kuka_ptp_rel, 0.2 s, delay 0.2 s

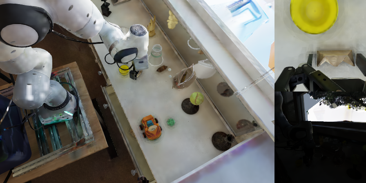R joints -23 6 21 -147 -7 153 62, 451 -13 13, 0 -1 -100, 84 54 0, 78. Camera 236 -462 877, 17 37 -91, 91 -42 0

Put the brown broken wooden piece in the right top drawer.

PTP_REL {A1 0.12, A2 -0.14, A3 -0.15, A4 -0.10, A5 0.15, A6 0.08, A7 -0.09}
GRIP(26.0)
